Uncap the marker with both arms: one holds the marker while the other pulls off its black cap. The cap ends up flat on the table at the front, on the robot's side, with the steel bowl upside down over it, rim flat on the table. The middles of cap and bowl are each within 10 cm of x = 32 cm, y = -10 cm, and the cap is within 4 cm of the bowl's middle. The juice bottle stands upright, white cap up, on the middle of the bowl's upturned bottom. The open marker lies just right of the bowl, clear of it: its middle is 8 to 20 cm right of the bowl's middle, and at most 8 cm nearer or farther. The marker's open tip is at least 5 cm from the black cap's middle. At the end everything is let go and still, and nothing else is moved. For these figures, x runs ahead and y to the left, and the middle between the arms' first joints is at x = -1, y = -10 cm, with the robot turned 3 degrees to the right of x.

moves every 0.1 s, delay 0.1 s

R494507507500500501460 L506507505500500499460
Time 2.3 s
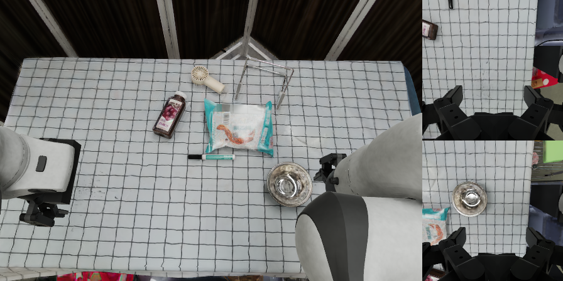C568 R554639271499600500497500400085e550553153 L431636277501600503496503400085e424554157

R489515514500500501460 L513514510500500499460
R479528527500500503460 L524526519499500497460
R474535534500500504461 L529531524499499496462
R470539541500499506470 L534537530499499493471
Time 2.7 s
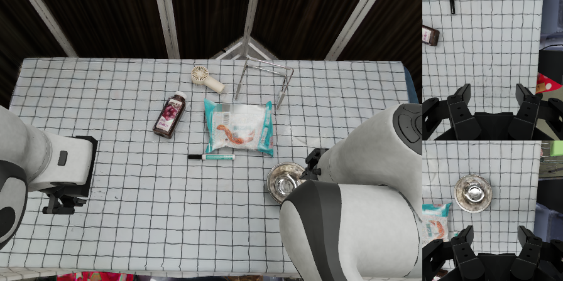C568 R549647277496600500497500400059e550550163 L438643282504600503496503400058e424551165

R468542544500499507479 L537539532500499492480
R466543545500499508487 L540542533499499490489
R466543545500499509500 L539542533499499490500
R467542544500499509500 L538541534499499489500
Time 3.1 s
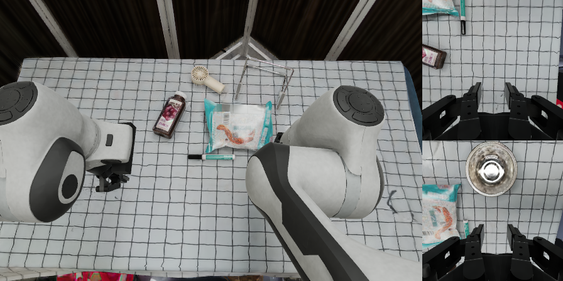C568 R536665294486599500499500400034e551546190 L453660294516599502498502400034e426546188

R468543543500499509500 L539540534500499489500
R470544538500499507500 L539541532499499490500
R471544534501499506500 L538542531499499491500
R477539524501499504500 L535541527499500492500
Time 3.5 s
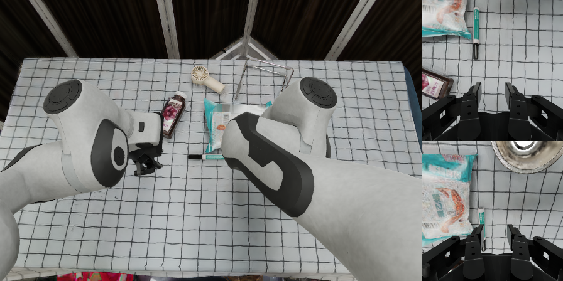C568 R521685312475597500500500400033e547552219 L471679308531595500500500400034e433549216

R482536516 L532540524500500493500
R489527508 L525534516500500496500
R492520504 L520531511501500497500
R497509502 L513523505
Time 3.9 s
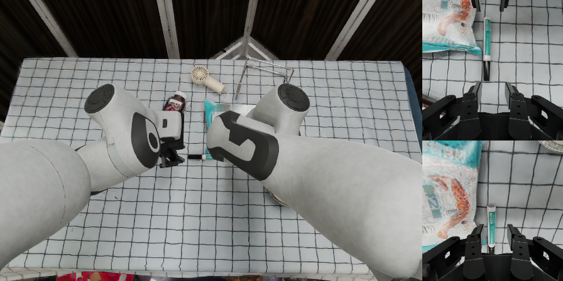C568 R516696316473596500501500400033e544558230 L480693314537593500500500400034e439556231

R499503501 L509518502
L504509501
L502502501
hold
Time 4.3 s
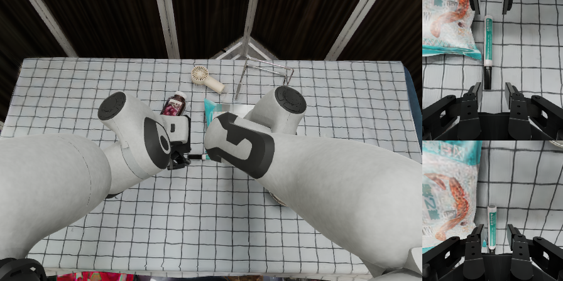C568 R516698316473596500501500400033e544559232 L484699315537593500500500400034e441559237

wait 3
R498508500500501501500 L503507500
R495517500 L506515501
R494522501 L508521502
R494520502 L508521503
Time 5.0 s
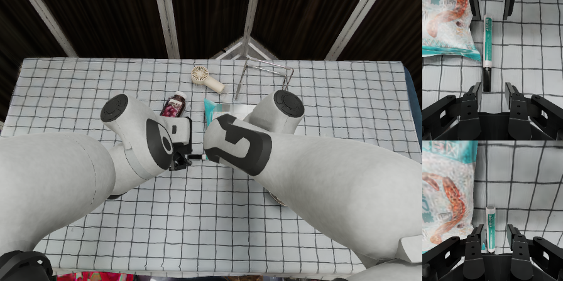C568 R515702316472596500500500400033e544560234 L485703315538593500500500400034e442561239

R495514503 L507515503
R496512502 L505513502
R497510501 L504510502
R497507501 L502508501
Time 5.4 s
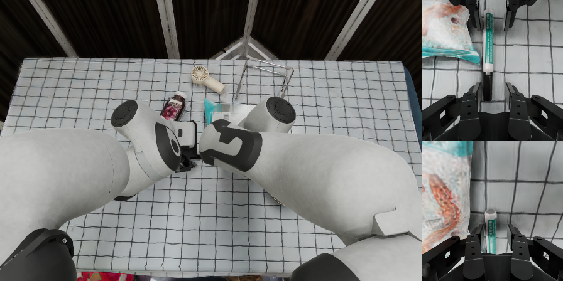C568 R513708316472596500500500400033e543564239 L488709315538593500500500400034e444565243

R499502501 L501503501
R500501502
hold
hold
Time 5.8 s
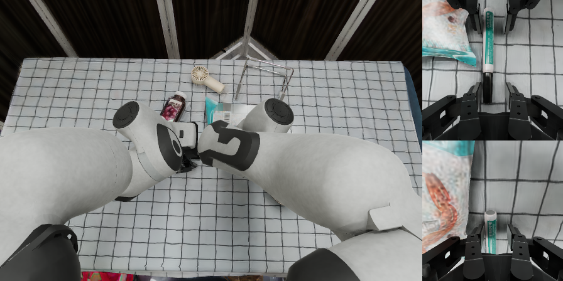C568 R512709316472596500500500400033e542565240 L488710316538593500500500400034e444565244

R500500501500500500466 L500501501500500500466
R500500501500500500466 L500501501499500500466
R500500501500500500470 L500502502500500501470
R500501500500500500479 L500502501500500501479
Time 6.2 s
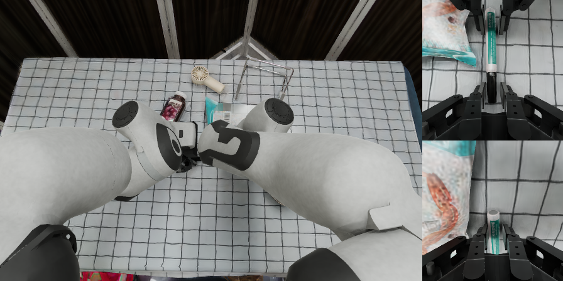C568 R512709316472596500500500400018e542565240 L488709316538592500500500400018e444565244

R500501499499500500485 L499500499500501501486
R500501500499500500485 L499500499500500501485
R500498500500500500485 L499497498500500500485
R500495500 L498495498
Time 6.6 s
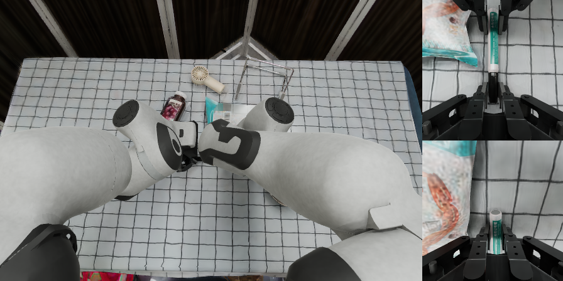C568 R512709316472596500500500400014e543565240 L488709316538593500500500400014e444565244

R500492500 L495492498
R500491499 L493490498
R501493499 L488493497
R502496499 L484495498
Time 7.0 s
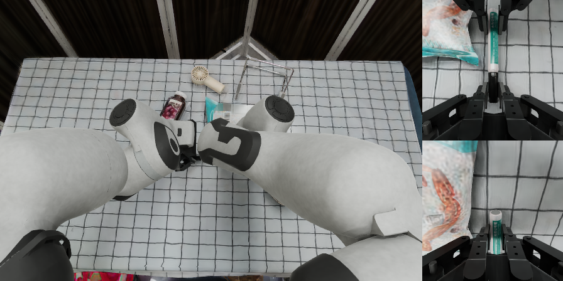C568 R511707316472596500500500400014e543564238 L487707316538592501500501400014e443564243

R504498500 L477498498
R502498500 L476497498
R500498500 L475498498
R500498499 L474498498
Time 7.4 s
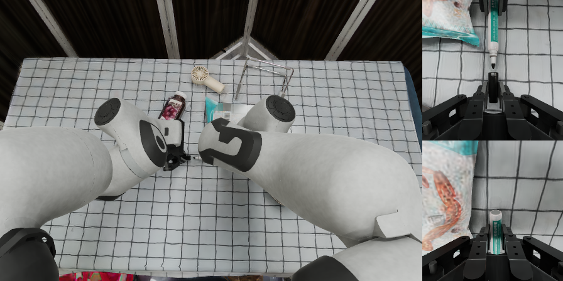C568 R512707316472596500500500400014e543563238 L478706316538593500500501400014e440563242

R500498499 L473495496
L474490494
R504494500 L483487485
R507488500 L492489477
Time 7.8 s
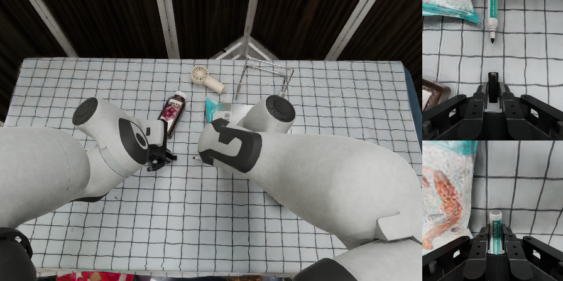C568 R512706316472596500500500400014e543563237 L468704315538593500500501400014e437560239

R514478500 L508492465
R518473500 L518493460
R530471500 L527492452
R538471501 L527492447
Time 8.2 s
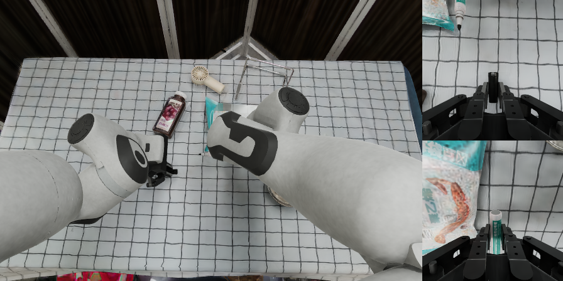C568 R520696317472596501500500400014e546558231 L473701299538593500499500400014e437554229

R552479502 L525493449
R560485503 L523494454
R564492503 L519503465
R563493505 L515512471
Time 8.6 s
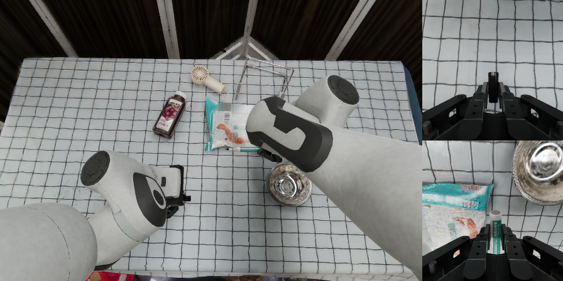C568 R541689317472596500499500400014e551555226 L481699281538593500499500400014e439551220

R557492505 L507520484
R555494505 L503523493
R546496505 L501518501
R539497505 L501512501
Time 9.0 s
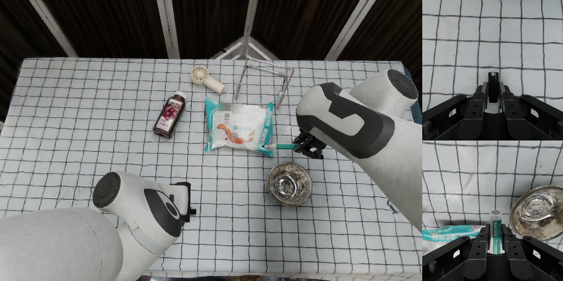C568 R565686318472596501499500400014e557555226 L484707275538593500500500400014e443553223

R527497504 L501504501
R522497503
R511499502
R503501501
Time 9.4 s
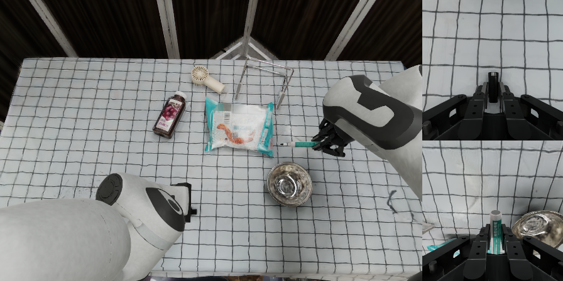C568 R576685319472596500499500400014e560556227 L484709275538593500500500400014e444554227

R498501501
hold
hold
hold
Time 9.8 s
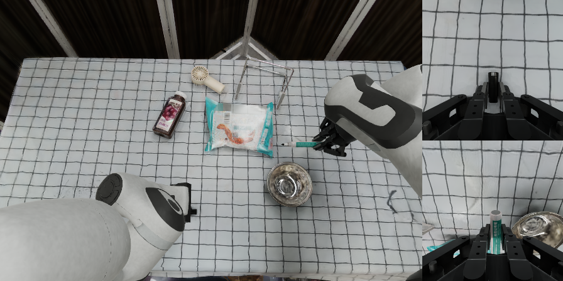C568 R576685319472596500500500400014e561556227 L484709275538593500500500400014e444554227

L500499500499500500519
L500498500499500500519
L500489500500500500519
L499480500500500500511
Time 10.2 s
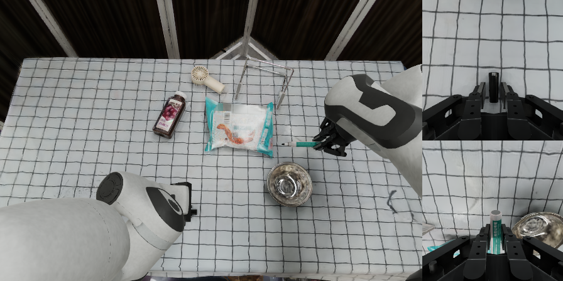C568 R576685319472596500500500400014e561556227 L484709275538593500500500400027e443554225

L503466499495494498500
L506459500490488497500
L517465505487483495500
L525476508485479494500
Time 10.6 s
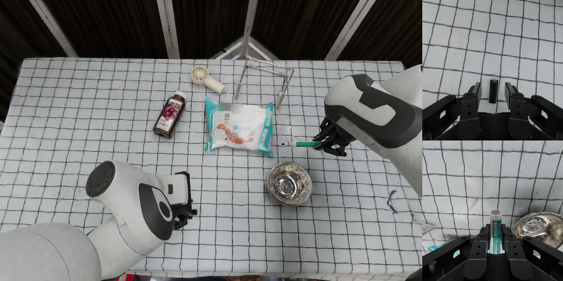C568 R576685319472596500500500400014e561556228 L487695276542591497512491401034e439549215

L535494512481475492500
L539501515479471491500
L541505516478470491500
L540504515478469491500
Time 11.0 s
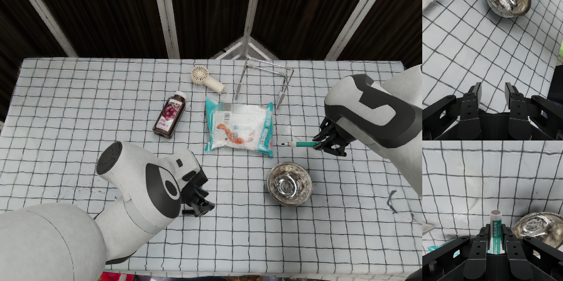C568 R576685319472596500500500400014e561556228 L501692281554583490546461420034e440551219

L541502515478469490500
L541504515478469490500
L541505515479472491500
L541504515481474492500
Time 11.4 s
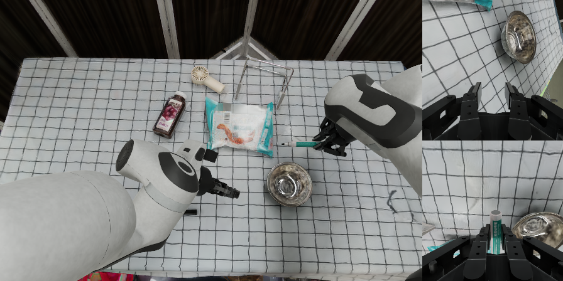C568 R576685319472596500500500400014e561556228 L517693287569572493566433465034e444556230

L538503514486479494500
L534504513489484496500
L527504510493490498500
L519503509497495499500
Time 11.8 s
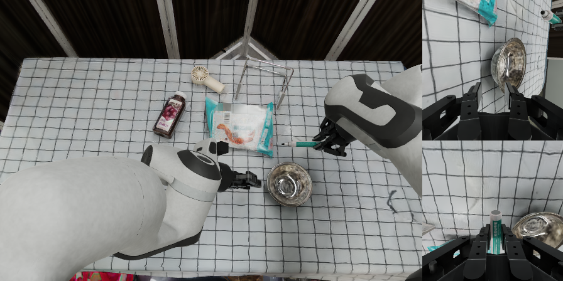C568 R576685319472596500500500400014e561556228 L532694292576565499565424498034e449561237

L508502504
L503500500
hold
hold
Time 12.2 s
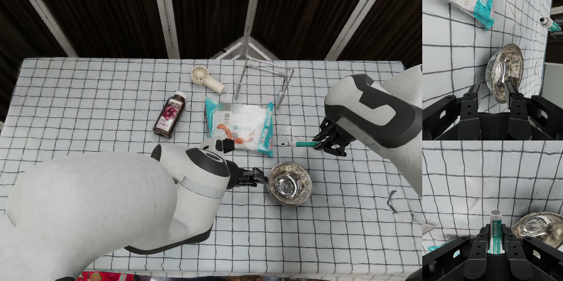C568 R576685319472596500500500400014e561556228 L536695294576564501564424501034e451564239

L507506499
L515513499
L520517500
L518516502
L511509502
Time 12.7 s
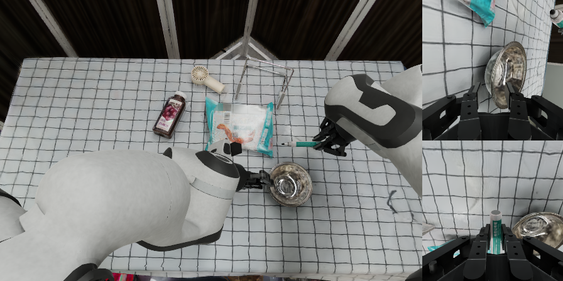C568 R576685319472596500500500400014e561556228 L541700293576565500565424501034e454567242

L507506501
L504503500
L502501500
hold
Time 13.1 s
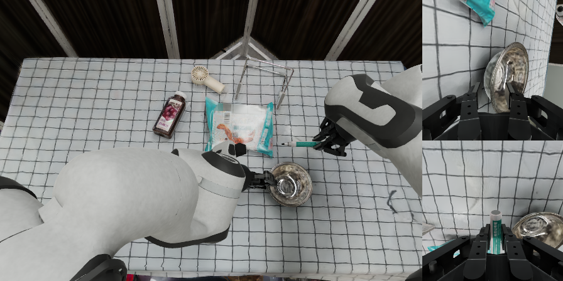C568 R576685319472596500500500400014e561556228 L544702294576565501565424501034e455569244

hold
hold
L500501500500500500466
L500501500500500500466
L500501500500500500470
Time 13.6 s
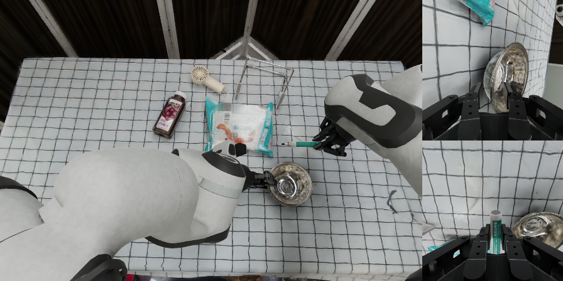C568 R576685319472596500500500400014e561556228 L544702294576565501565424501025e455569244

L500500500500500500479
L500500500500500500488
L500500500500500500492
L498492500500500500492
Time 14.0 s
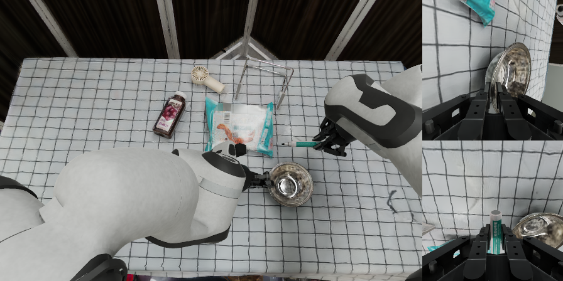C568 R576685319472596500500500400014e561556228 L544702293576565501565424501008e455569243

L496483499500500500492
L490467497493495498492
L486458495486490496492
L477457492476483492492
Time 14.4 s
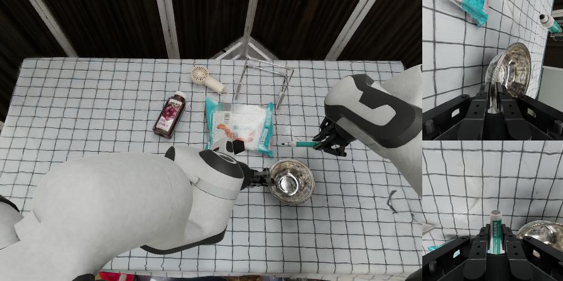C568 R576685319472596500500500400014e561556228 L542693293577563501563423510008e452564239

L472461490469478490492
L468472487466477490492
L468478488465478490492
L469486488463479490492
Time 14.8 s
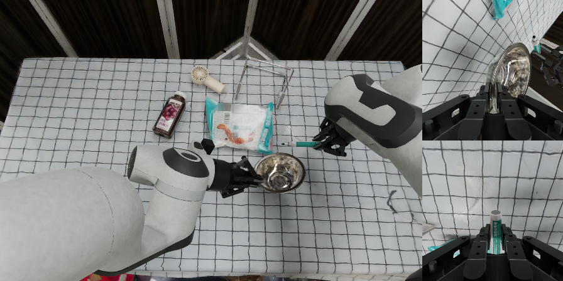C568 R576685319472596500500500400014e561556228 L531679290585553501542433561008e443555229

L468490489462480489492
L467495489462482489492
L469497489462483489492
R492502491 L469498489461485490492
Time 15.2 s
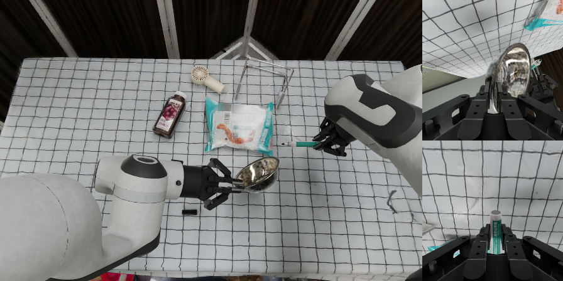C568 R576685319472596500500500400014e561556227 L518676286592540501510476596008e437553226

R484504483 L470498489460486489492
R472506468 L470497489459488489492
R465507461 L469499490459489489492
R458509453 L468499490459491489492
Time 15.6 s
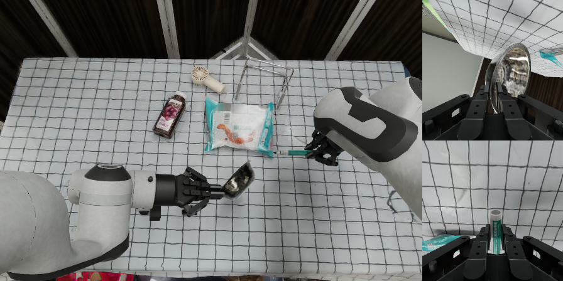C568 R566687309472596500500500400014e558553221 L504676282597525501488543590008e431554229

R455510450 L467499489459492489492
R455509449 L466501488459494490492
R456509450 L466502489460495490492
R460512455 L467506490464497490492
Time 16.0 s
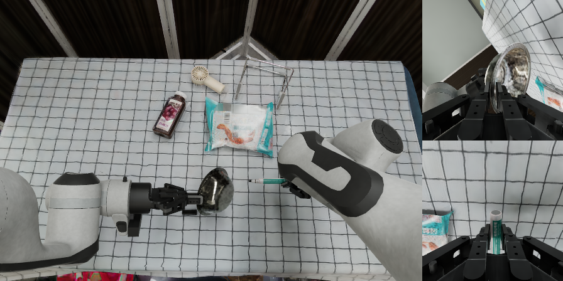C568 R548691289472596500500500400014e553549210 L490677278599512501489587547008e424557236

R464515460 L469511490467498491492
R475523472 L475519492472500493492
R484529482 L481523494477500493492
R493531493 L490523496485500495492
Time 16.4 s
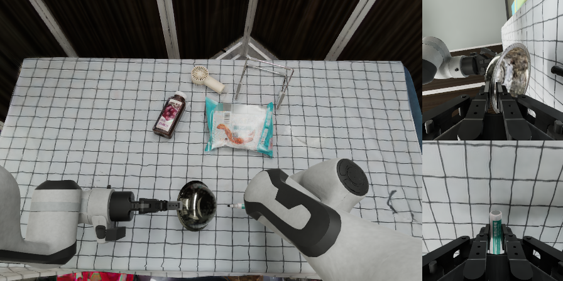C568 R536700276472596500500500400014e549548209 L479684275600502501498600507008e417565245

R497528498 L495521498492501497492
R498517502 L499513499497501499492
R499511500 L500509500
R500505500 L500504499
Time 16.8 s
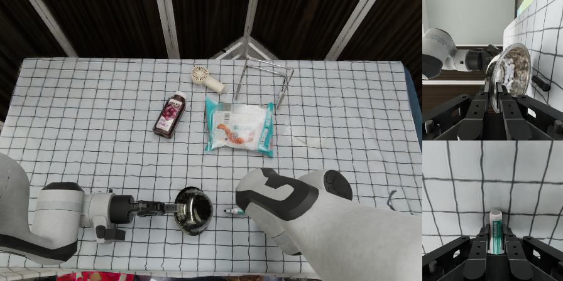C568 R535709276472596500500500400014e548552219 L478691275600500501500600500008e414572253

L500502499
hold
hold
hold
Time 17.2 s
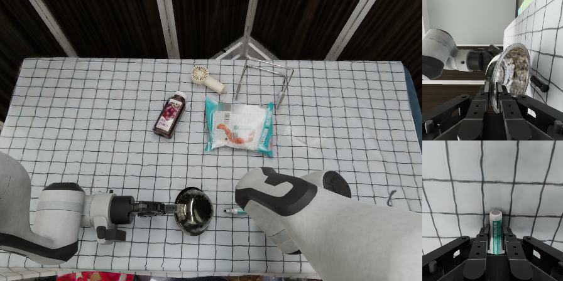C568 R536709276472596500500500400014e548552220 L478691275600499501501600500008e414573253

hold
R500499499499500500525 L497502499500501507540
R500499499499500500525 L495502499500501514540
R500489500500500500524 L496502499499500518540
R501480500500501500516 L500498499499499516540
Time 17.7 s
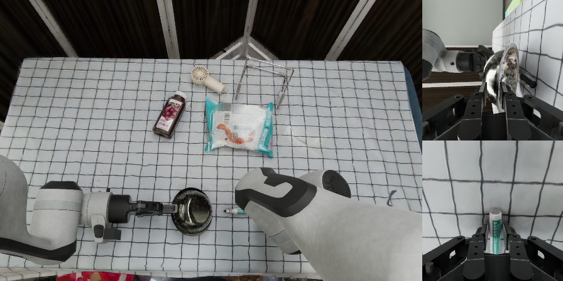C568 R536709276472596500500500400027e548551218 L476693275599513500487599500023e416568249

R504463499500501500508 L503507498500500516540
R509456498 L506507499500500515540
R516456498 L509507500499500514540
R521462497 L509509500499500513532
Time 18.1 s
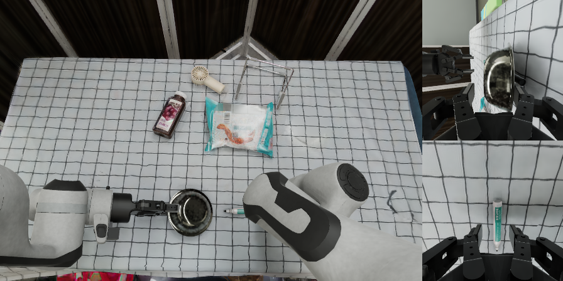C568 R538694277472596501499501400039e550547203 L477696275593536500464593500057e423560239

R521475498 L505509500500500509524
R517482499 L502508500500500507515
R508492499 L499504499500499504507
R503497499 L500501499500500503500
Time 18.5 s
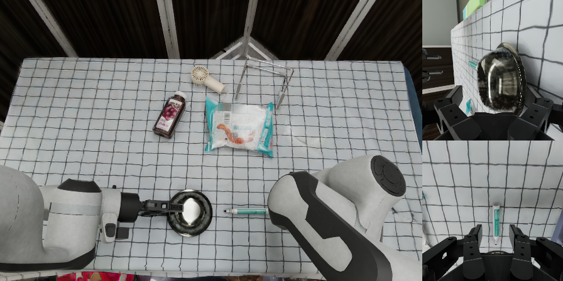C568 R545684276472596501499501400039e551545190 L478700275587548500452587499085e427557236

L498498499
L494498499
L490497499
L487496499
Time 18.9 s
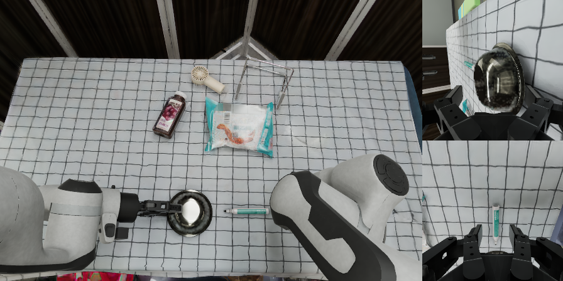C568 R546684276472596500499500400039e551545190 L476701275586551500449586500085e427557235

L485493499
L483491499
L481480499502501500500
L479472499504503501500
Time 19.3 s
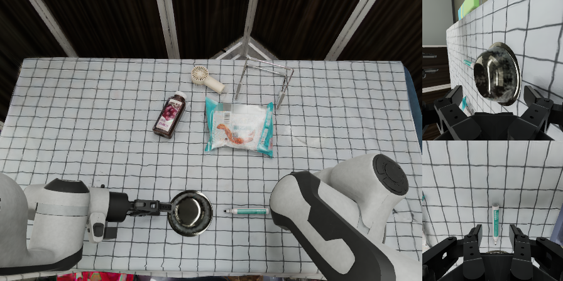C568 R545684276472596500499500400039e551545190 L468699275586551500449586501085e425555231

L479464508513510505500
L480464515520516508500
L489474529526523510500
L497483534529528512500
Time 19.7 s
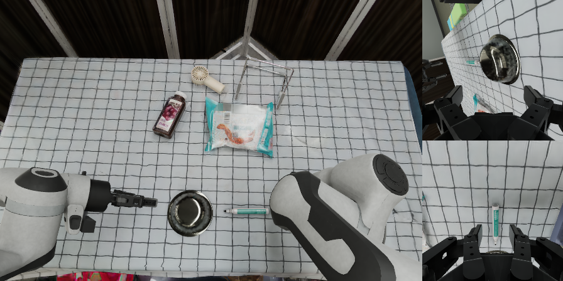C568 R546684276472596500499500400039e551545190 L461686281581559499444578530085e424550220

L505493539530531513500
L508496538530533513500
L506498535528536511500
L505499534526538511500
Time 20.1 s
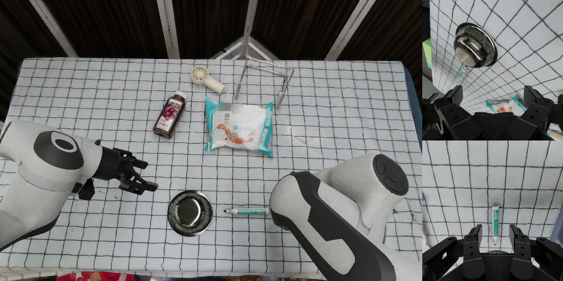C568 R546684276472596500499500400039e551545190 L463683298565576494466536587085e428550220

L505497533524539511500
L505497532523540511500
L505497531520542510500
L503498532517543510500
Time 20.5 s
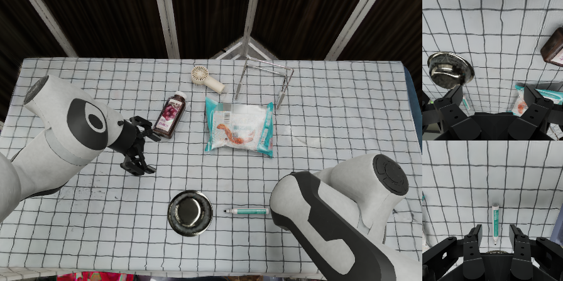C568 R546684276472596500499500400039e551545190 L465681311549587490514504599085e430552225

L504498533515544510500
L505497532513544509500
L504498533510545508500
L502499535508546508500
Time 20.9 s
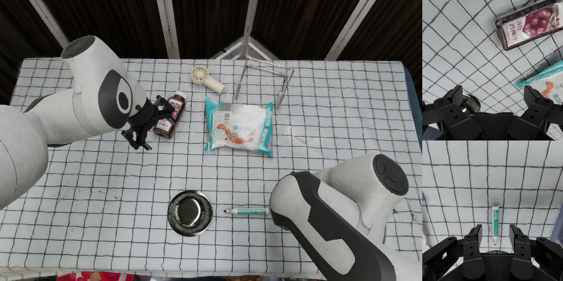C568 R545684276472596500499500400039e551545190 L467681325528595486572489568085e433557235

L503502539505546508500
L504504540503546508500
L503511539500543507500
L501516539499539506500
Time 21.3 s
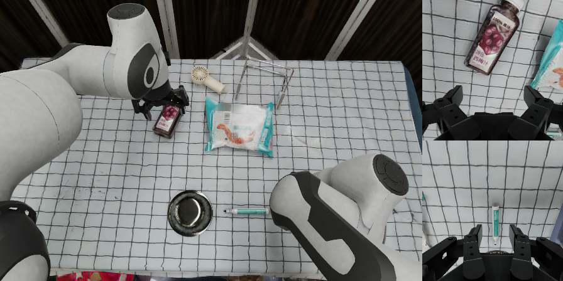C568 R546684276472596500499500400039e551545190 L470682340507598483600494505085e437567248

L499521533498531505500
L500521528497523504500
L499516518497513503500
L498511513499505501500
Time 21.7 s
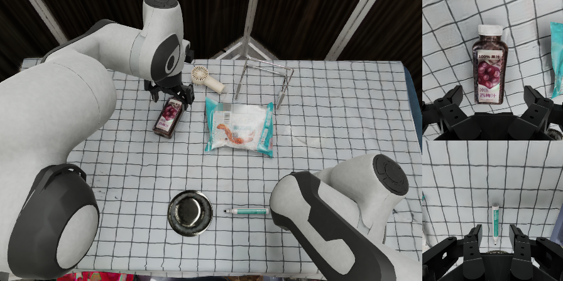C568 R546684276472596500499500400039e551545190 L470691353493598481593500464085e441581260

L497504505
L497500500
L498498498
L499498498
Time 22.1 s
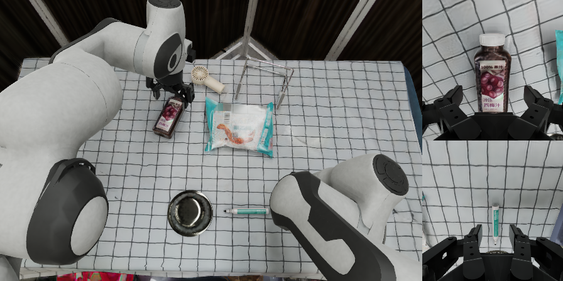C568 R546684276472596500499500400039e551545190 L470693356493598481592500462085e441585262

L499498498
L499499498
hold
hold
hold
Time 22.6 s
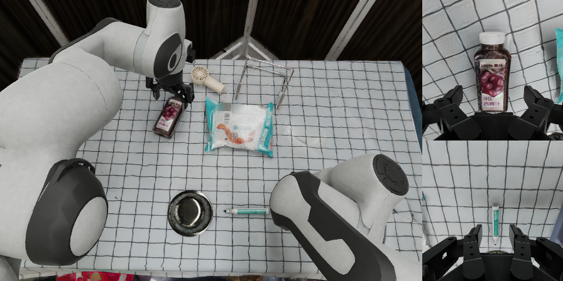C568 R546684276472596500499500400039e551545190 L470693355492598481592500462085e441585262

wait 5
L499510498500499501495
L498521496500499501495
L498531495
L499531496
L498523497
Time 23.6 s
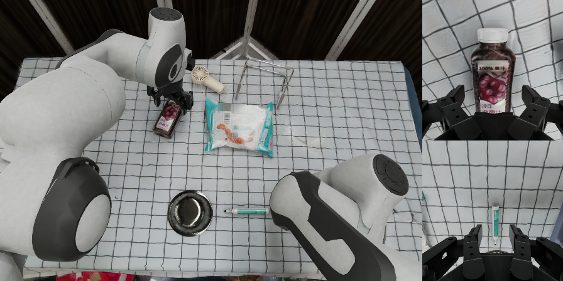C568 R546684276472596500499500400039e551545190 L469702353492598480593500463080e442587263

L499518498
L499514499
L500512499
L500506500
